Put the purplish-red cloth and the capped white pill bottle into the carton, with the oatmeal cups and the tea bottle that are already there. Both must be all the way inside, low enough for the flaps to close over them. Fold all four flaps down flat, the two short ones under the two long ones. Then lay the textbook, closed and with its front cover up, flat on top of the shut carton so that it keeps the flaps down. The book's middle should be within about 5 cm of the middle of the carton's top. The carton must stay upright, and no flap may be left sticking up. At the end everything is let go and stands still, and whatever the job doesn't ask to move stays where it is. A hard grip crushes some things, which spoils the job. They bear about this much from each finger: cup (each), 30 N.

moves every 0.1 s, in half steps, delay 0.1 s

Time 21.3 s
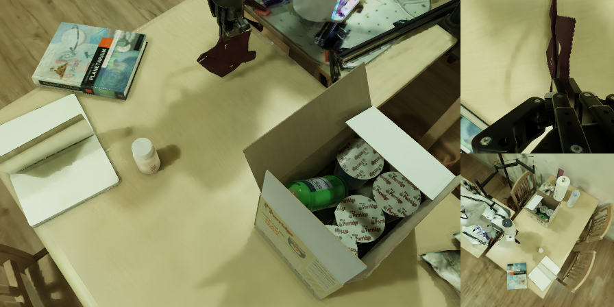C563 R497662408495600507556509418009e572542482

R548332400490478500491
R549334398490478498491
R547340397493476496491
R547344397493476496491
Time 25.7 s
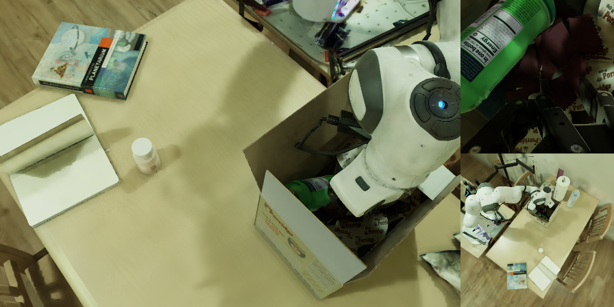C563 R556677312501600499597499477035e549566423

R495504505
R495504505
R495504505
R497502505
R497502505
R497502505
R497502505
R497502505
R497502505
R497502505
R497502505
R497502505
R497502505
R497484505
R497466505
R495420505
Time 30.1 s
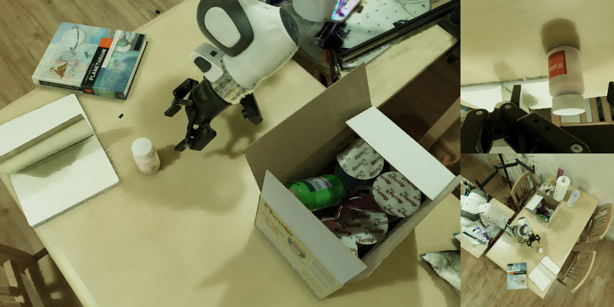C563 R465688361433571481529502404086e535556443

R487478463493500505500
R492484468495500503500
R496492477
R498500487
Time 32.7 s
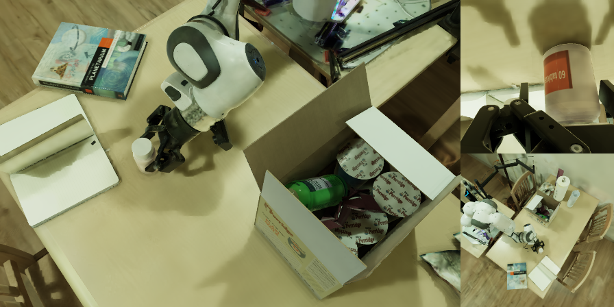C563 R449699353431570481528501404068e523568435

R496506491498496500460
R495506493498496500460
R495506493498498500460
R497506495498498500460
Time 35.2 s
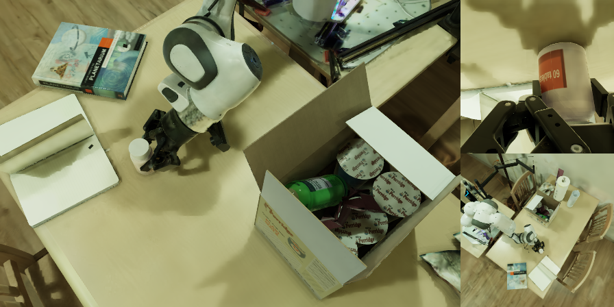C563 R448699351431569479529500404051e523569434

R542400502501496496490
R573356504503492496490
R593320512505490497490
R612304520504488499490
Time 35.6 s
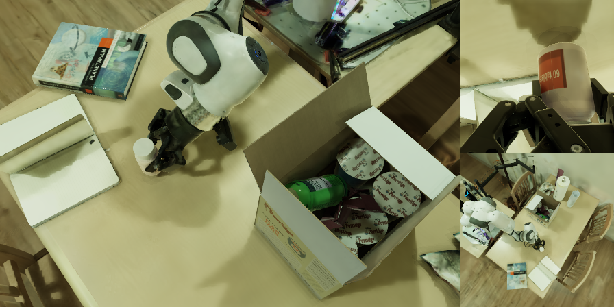C563 R454692348434572478529497404051e526565437

R625302529506486499490
R632310534507484497490
R633318537507484497490
R634326535507482495490
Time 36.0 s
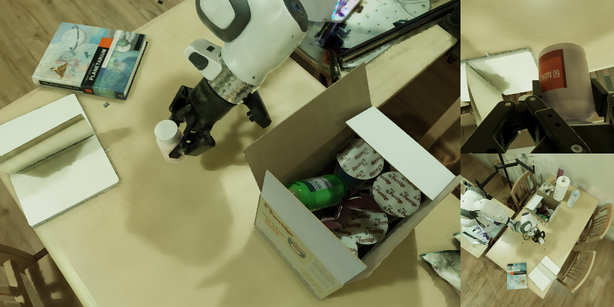C563 R471668345439574474534495406051e540552448

R632332532507482495490
R633338528505480495490
R632344524505478495490
R631354516507478493490
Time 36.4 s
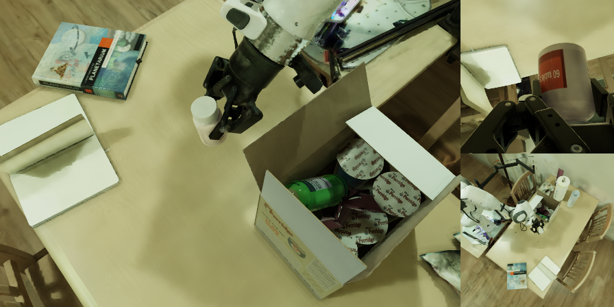C563 R491646342446578468541491409051e555544461

R633364506508476491490
R620394489509474485490
R607420474507474483490
R583466453513474476490
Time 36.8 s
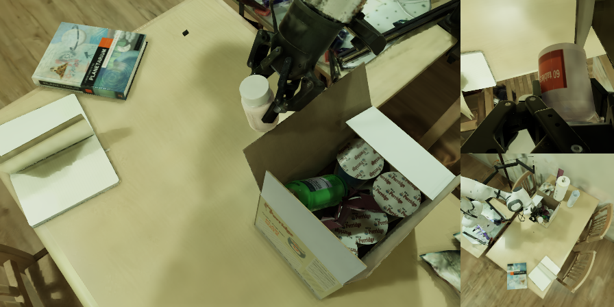C563 R511628337457582462549486414051e564542471

R565504438516476469490
R562556423529476459490
R565594411538478451490
R584614417549478449490
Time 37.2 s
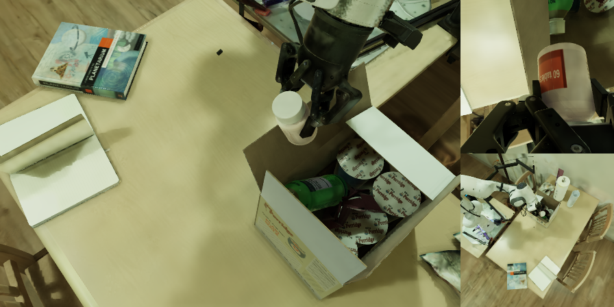C563 R524630329476591465554483418051e561544464

R603614423556480446490
R628602440559480449490
R648584454561478451490
R639572468551478461490
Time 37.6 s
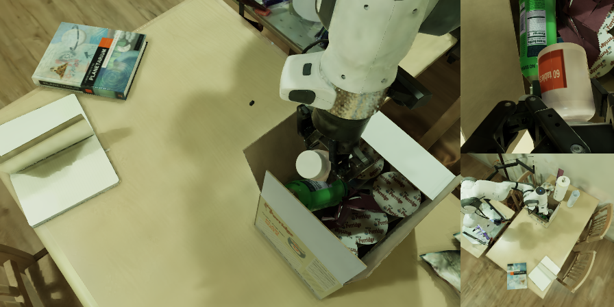C563 R539651321502600491555492417051e553552442

R622566479541480467490
R580566487527484477490
R548568495518490483490
R521552498508492489490
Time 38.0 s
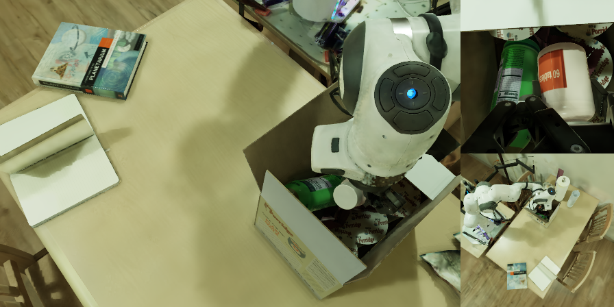C563 R556666318515598512560500420051e550564425

R510536502504494493490
R504514499499494494490
R502504498497494495490
R504498499497494495490
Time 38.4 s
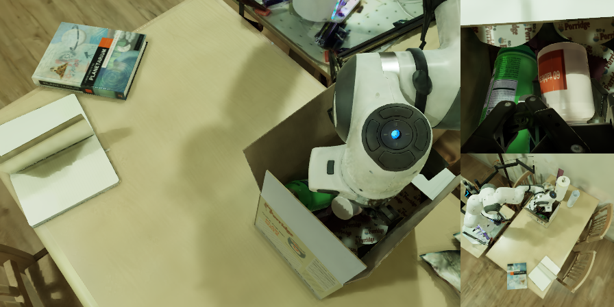C563 R557675318517597516560502420051e549569421

R504498501499494496490
R504496501499494496521
R504494501499494496521
R504494503499494496521
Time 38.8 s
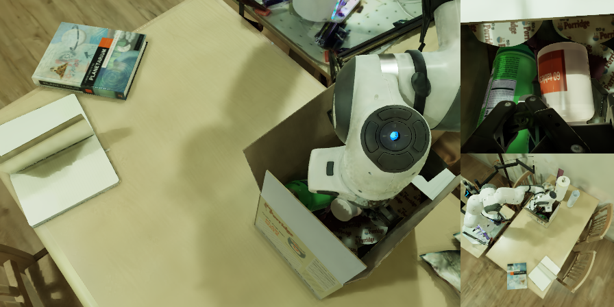C563 R557676318518597516560502420054e549569420

R504490501499494496514
R502482500496494497505
R502478500
R502480502
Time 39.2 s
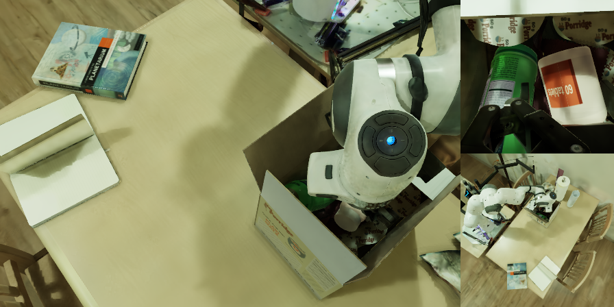C563 R558677317518597516562501421072e549570420

R501484506
R498488508
R498494510
R498500512
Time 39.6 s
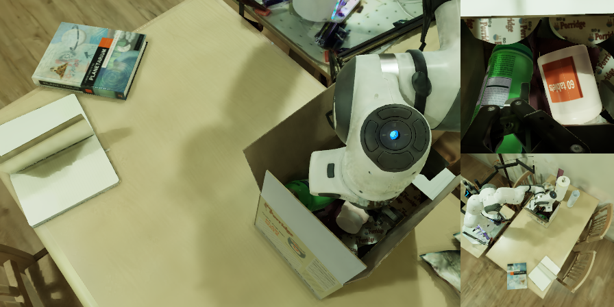C563 R558675316519597514563499422072e549569420

R500502512
R500504512
R498504508
R499502506
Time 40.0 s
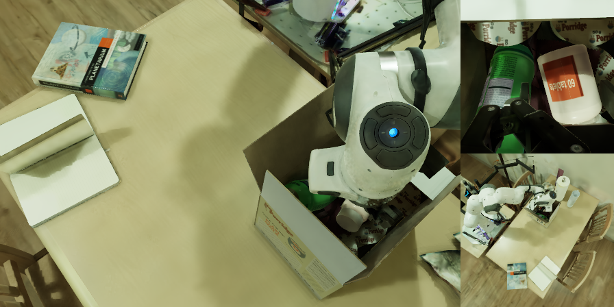C563 R558675317519597515563500422072e549569421

hold
hold
hold
hold
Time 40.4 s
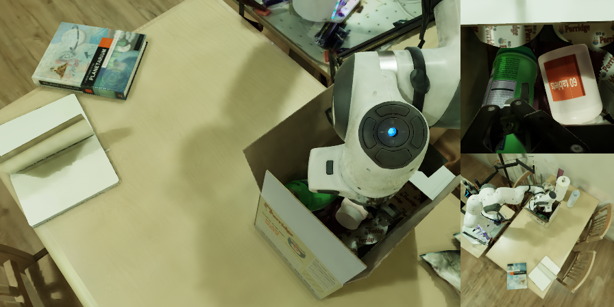C563 R558675318519597515563500422072e549568421

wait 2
R498482498
R498464498
R497416495
R495374495498500502500
R483338482490502508477
R473318474483502513477
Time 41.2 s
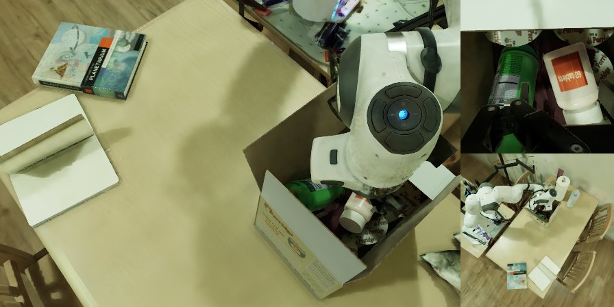C563 R557665318518597514563500422071e550565424

R454330464478502518461
R435350457477502522471
R402388438477504524460
R377416421475504526470
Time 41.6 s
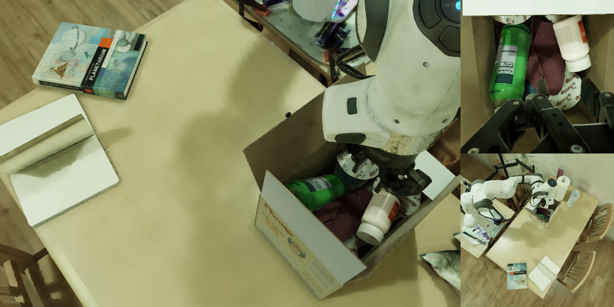C563 R551638313510599502563495423035e551559431

R361450401471502523471
R354470385465500522481
R372498385466498518490
R393520393471496515500
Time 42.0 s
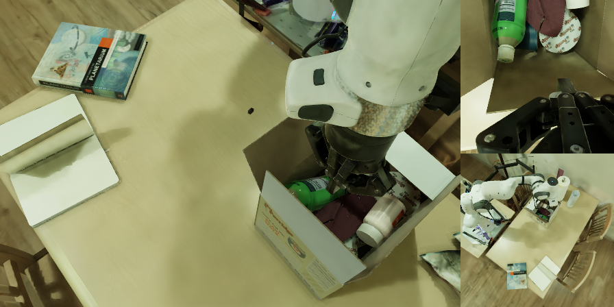C563 R532628303500599487562490422000e549559431

R427552416482496511500
R452574433493498507500
R483582460504498503500
R506580479510500502500
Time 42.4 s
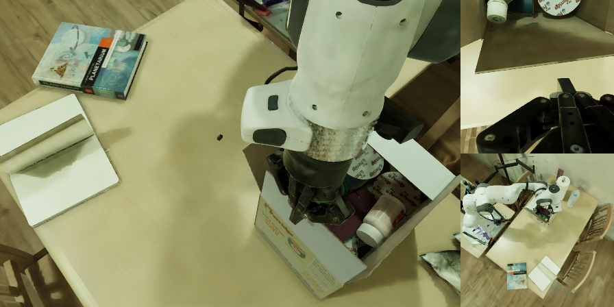C563 R522634295497598479563486424000e546563428

R538556505518500500500
R564534529525500499500
R584536547527502497500
R593544557527504499500
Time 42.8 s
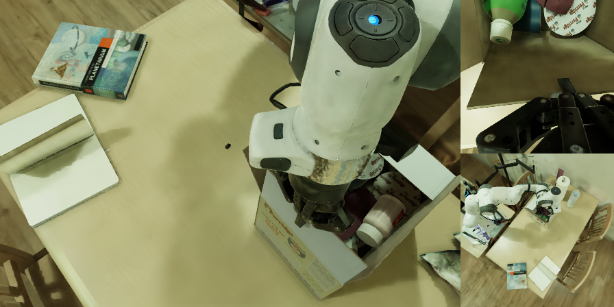C563 R527643298499599488564491424000e546565425

R583568555520506500500
R569590554516506501500
R543592541510506502500
R522584523504506503500
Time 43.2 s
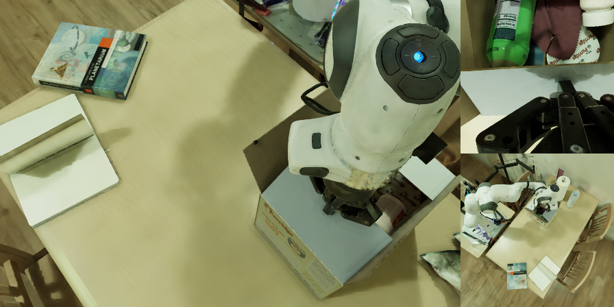C563 R539653306502600499564498423000e549565425

R519558518501506504500
R525534519499506504500
R532508523497504505500
R540490526497504505500
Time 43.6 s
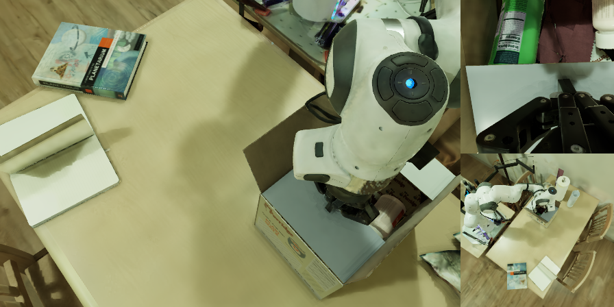C563 R542662310502600502564500423000e550564425

R556460538497504505500
R566438548497504504500
R583420563497506504500
R597412578497506504500
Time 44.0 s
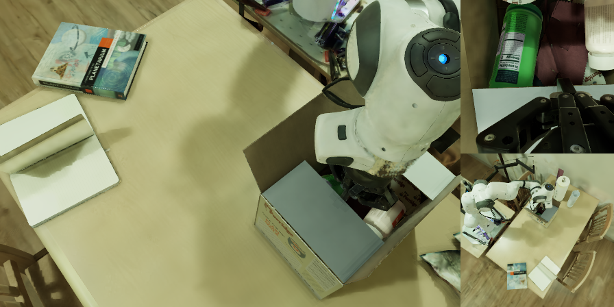C563 R550657315501600501564500424000e553559430

R603432590500506502500
R604458594500506502500
R582502579500506502500
R561536563500506502500
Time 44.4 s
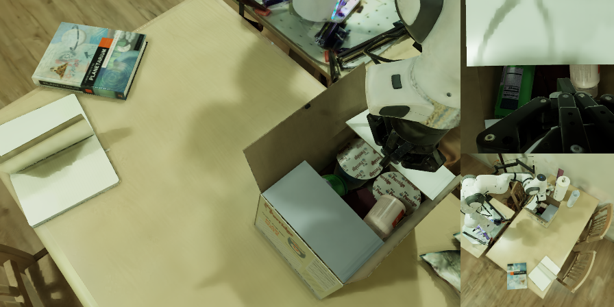C563 R565647326501600500565500424000e559552441

R534570535498506502500
R518590514498506500500
R508582500498506500500
R506566489496506499500
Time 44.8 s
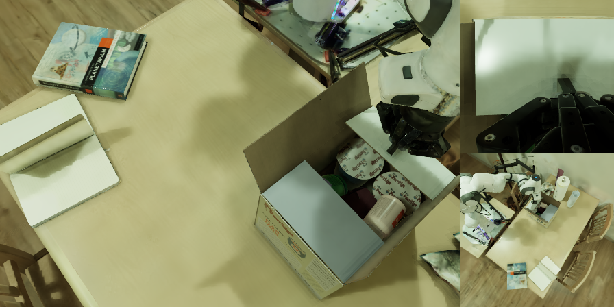C563 R570655334500600502565501424000e561549446

R504540482496506501500
R502522480496506501500
R500510480496506501500
R500506480496504501500
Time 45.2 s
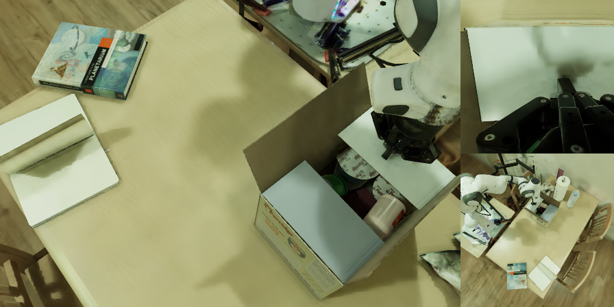C563 R571661334501600502564501423000e560550444

R500504480498504502500
R500504480
R502504482
R502504482
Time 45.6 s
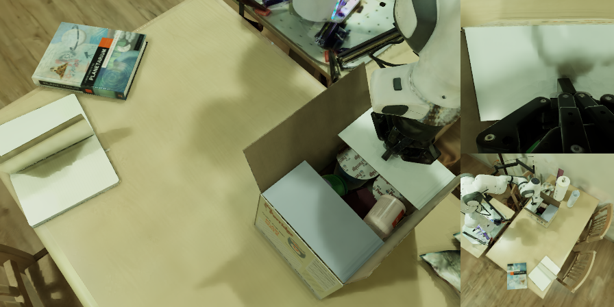C563 R571662334501600501563500422000e560550444

R501504486
R502502488
R501500494
hold
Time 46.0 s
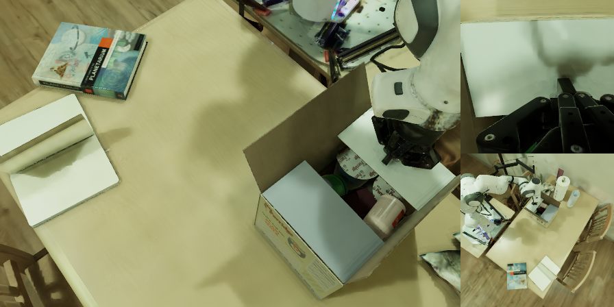C563 R571662332501600500562500422000e560551443

hold
R499498504
R499498504
R499498504
R499498504
R499498504
R499498504
R499498504
R499498504
R500480500
R501464496
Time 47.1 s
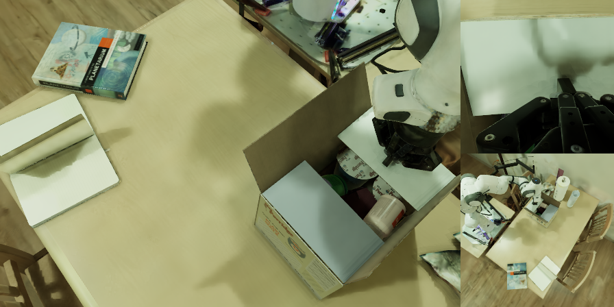C563 R571662331500600500563500422000e560551442

R501418484
R503378476
R505356462
R510352451
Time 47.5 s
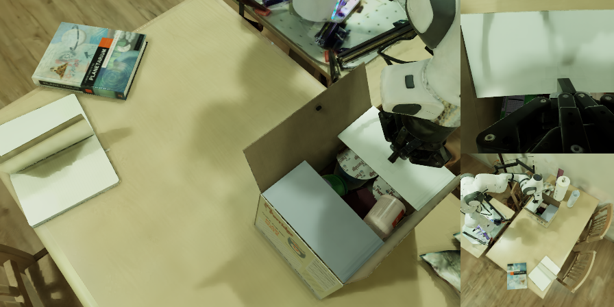C563 R570652329499600501562501422000e560551443

R517380426
R522410400
R538448371493500496500
R553476347487500495500
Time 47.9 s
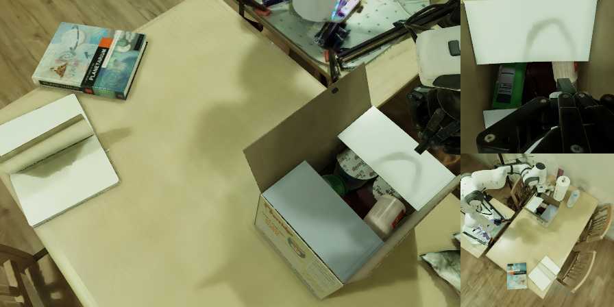C563 R572631321499600499563500422000e561552440

R565506356483500495500
R570522371481500494500
R556548403487500495500
R541566427491500494500
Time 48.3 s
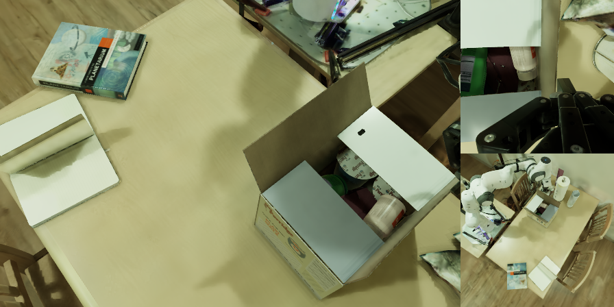C563 R580630303499600491563494422000e562560428

R516574460499500496500
R495576483505502497500
R470552518509502498500
R450528545511502498500
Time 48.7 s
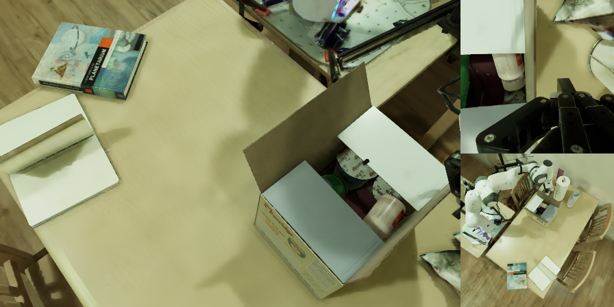C563 R583641299500600493563495422000e562565423

R432522574513500498500
R423522599513498498500
R428546608509496498500
R436568608505496495500
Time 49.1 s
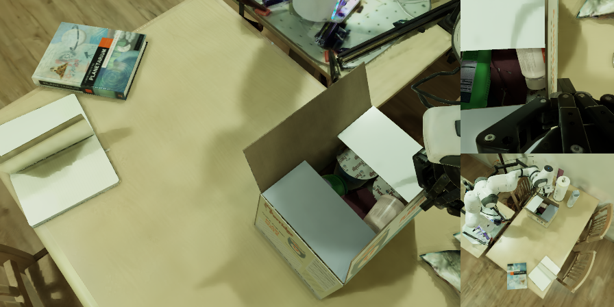C563 R573646306498600499561500421000e560563425

R459584584501496494500
R477590563499496496500
R482572537497494495500
R482550521497494495500
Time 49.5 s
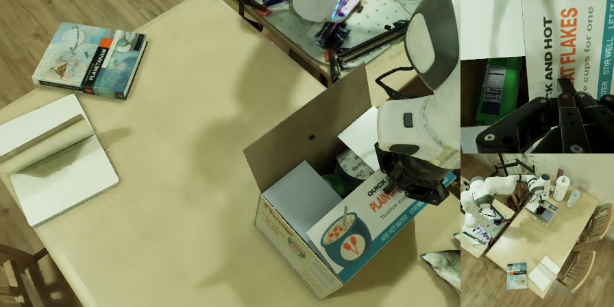C563 R566657316498600502561503420000e558559430

R467520512495494495500
R458500506495496495500
R449484522495496495500
R447468540497496493500
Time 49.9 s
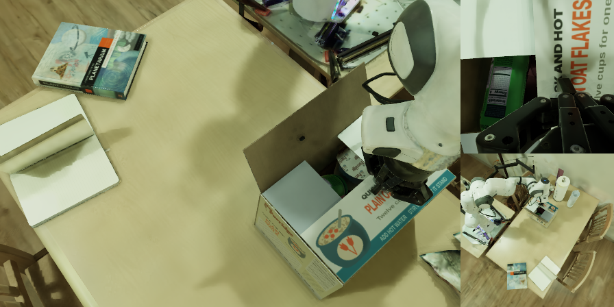C563 R561660317497600502561503421000e557558431

R437436571495494493500
R428408598497494493500
R417388622497496495500
R412380637499496496500
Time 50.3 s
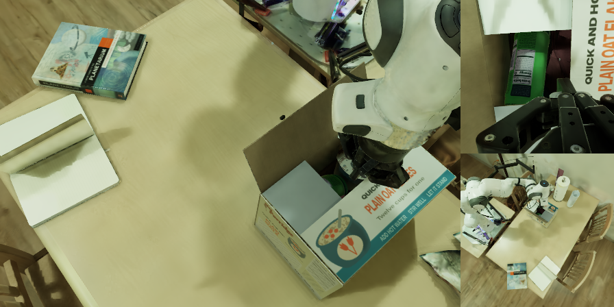C563 R550652323498600501561502421000e556554439

R412392644497496495500
R414408646497494495500
R421448639497494493500
R429480631499494494500
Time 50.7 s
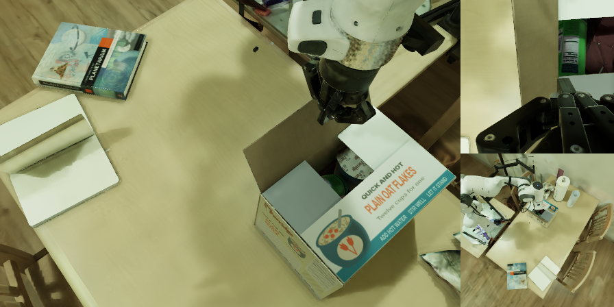C563 R535635340498600501561502420000e558546455

R448522606499494494500
R468552581497494495500
R491576545497494495500
R507590516495496495500
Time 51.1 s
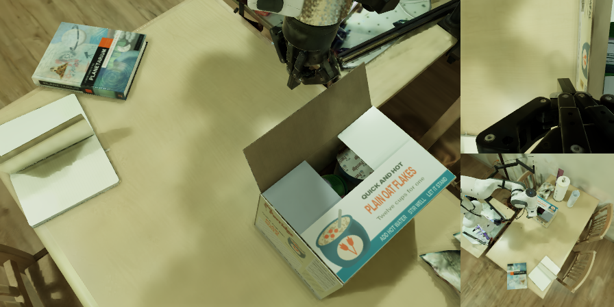C563 R525635355498600503561503421000e560543465

R530572483493496495500
R545550456493496496500
R574520415493496496500
R596498385495498497500
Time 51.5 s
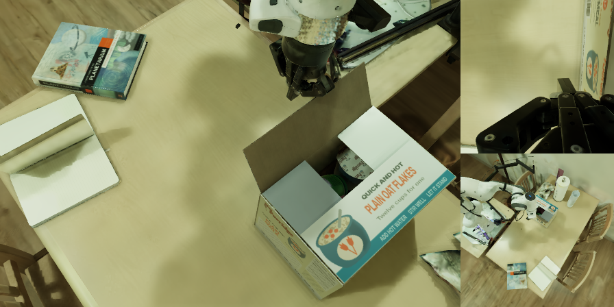C563 R528644354498600502562503422000e559543464

R601494369
R595502368
R579536381
R566566393
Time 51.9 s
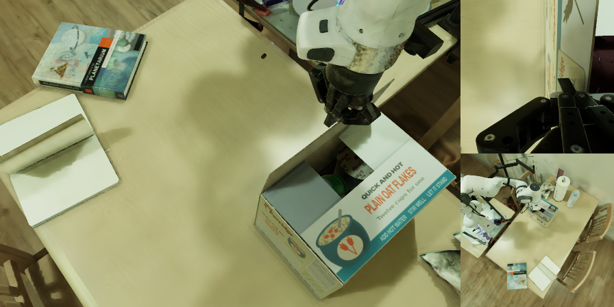C563 R543643339499600499563500422000e558546455

R547590418
R531602435
R518586453
R509568467
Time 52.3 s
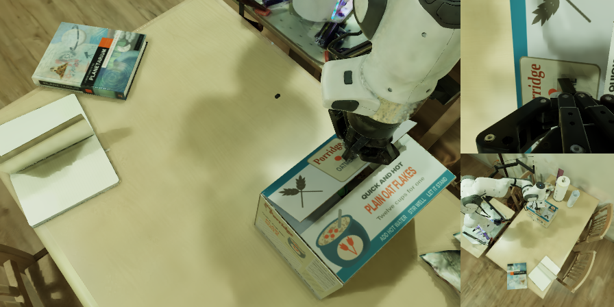C563 R550654329499600502563502422000e556551443

R505538476
R504516480
R503506484
R505506485
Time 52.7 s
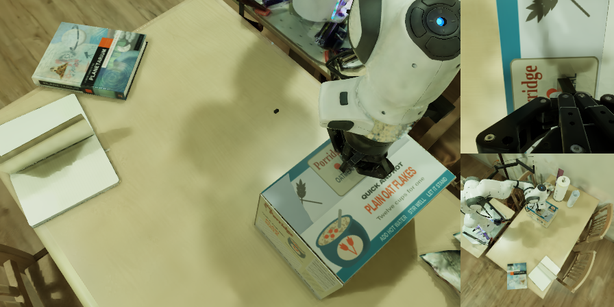C563 R550660328499600502563502422000e555553439

R505506485
R505506485
R504506489
R504506493
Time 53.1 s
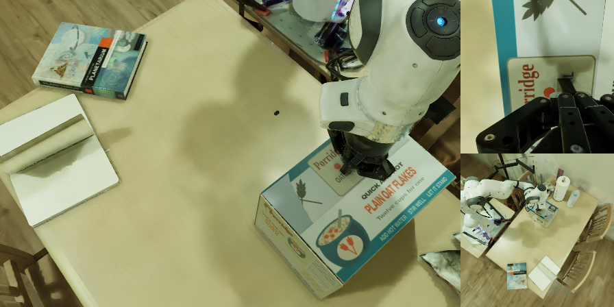C563 R550660327499600501563501422000e555553439

R501506496
R498506498
R498506500
R498506500
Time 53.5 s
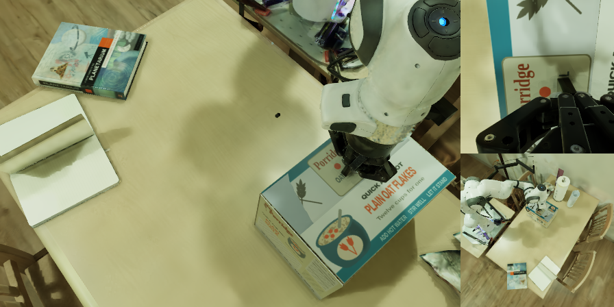C563 R551660326499600500563500422000e555553439

R498506500
R498506500
R498506500
R498506502
R498506502
R498506502
R500490498
R503472495
R505456493500500498500
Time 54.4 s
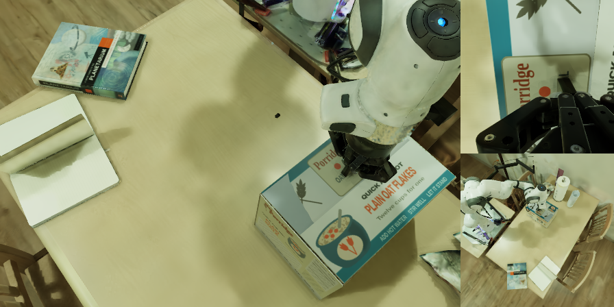C563 R551660326500600500563500422000e555553439

R505440495498502498500
R485442524496504491500
R467448553491508482500
R434462597483512470500
